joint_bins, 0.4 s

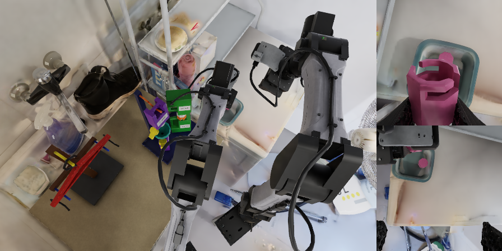R joints -51 93 88 -63 -17 -77, 272 -406 381, 44 -9 -89, 40 -87 29, 83. L joints -52 143 116 -29 5 8, 369 -339 199, 27 -49 -83, -88 -48 0, 32. Camera 71 30 987, 32 -23 -92, -58 -81 0

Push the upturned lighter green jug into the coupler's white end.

125 127 126 131 128 128 227 127 168 174 128 126 117 0
